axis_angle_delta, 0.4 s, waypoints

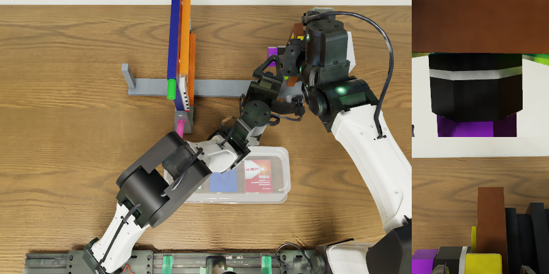R 454 -179 254, 82 -2 -57, -3 -100 0, 34. L 447 -129 169, 94 -34 0, 0 -1 -100, 69. Camera 22 31 890, 33 -1 -94, 0 -100 1

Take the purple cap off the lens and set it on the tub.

right position: -1.0 0.1 0.7; rotation: 0.11 -0.64 -0.76 0.3; gripper: 3.4
left position: -4.9 7.3 3.6; rotation: -0.76 0.54 0.36 6.9; gripper: 7.0
